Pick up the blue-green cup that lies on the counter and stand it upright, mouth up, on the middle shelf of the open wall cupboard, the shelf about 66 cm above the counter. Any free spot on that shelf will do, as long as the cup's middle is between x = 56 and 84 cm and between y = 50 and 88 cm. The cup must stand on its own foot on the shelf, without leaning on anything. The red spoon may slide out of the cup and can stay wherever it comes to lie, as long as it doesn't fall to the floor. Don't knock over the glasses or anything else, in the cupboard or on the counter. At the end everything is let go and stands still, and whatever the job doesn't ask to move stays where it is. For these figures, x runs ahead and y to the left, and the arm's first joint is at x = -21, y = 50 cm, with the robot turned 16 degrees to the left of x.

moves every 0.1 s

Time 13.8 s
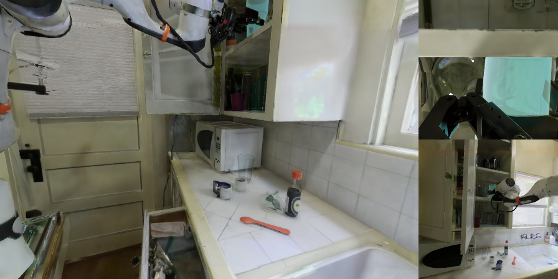C511 R550420441594512530469500595071e405444353

R499502499
R499502499
R499502499
R499502499
R499502499500500500518
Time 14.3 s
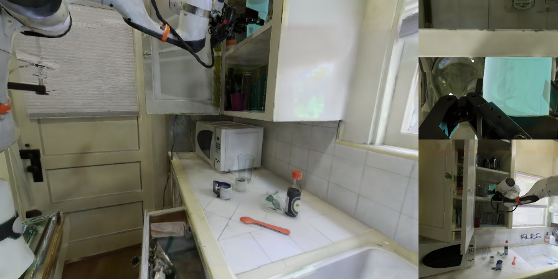C511 R550420441594512530469500595071e405444353

R499502499500500500518
R499502499500500500518
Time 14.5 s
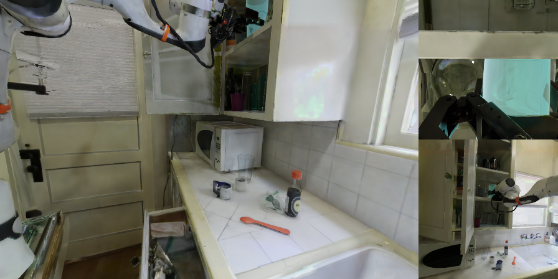C511 R550421441594513530469500595076e405444353

R499501499500500500518
R498498499500500500508
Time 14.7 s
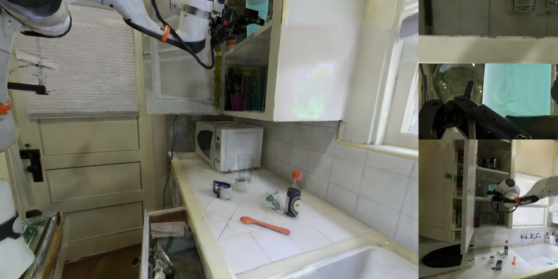C511 R550421441594513530470500595089e405444353

R498497500
R498497500
R498497500
R498497500
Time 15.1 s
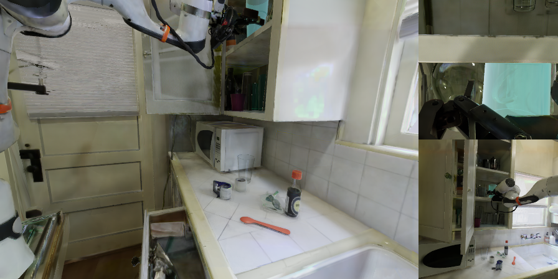C511 R550421441594513530470500595089e405444353

R498497500
R499498500
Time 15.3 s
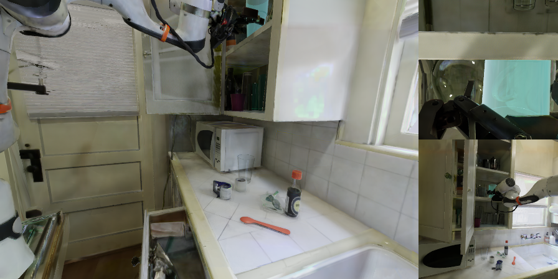C511 R550420441594513530470500595089e405444353

hold
R490500497
